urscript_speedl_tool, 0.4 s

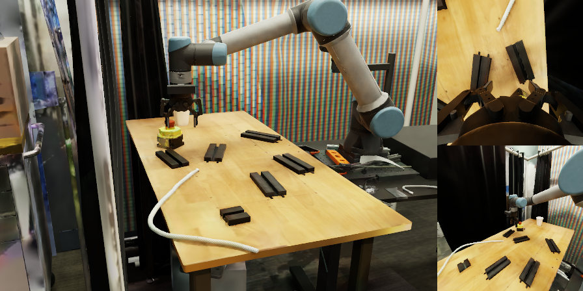R -131 415 1402, 0 100 0, -99 0 -12, 85. Camera 530, 0 33 94, 100 0 0

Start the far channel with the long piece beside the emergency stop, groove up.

speedl(in_tool([0.049, 0.072, 0.121, 0.00, 0.00, -0.61]), a=5)
rq_move(0)
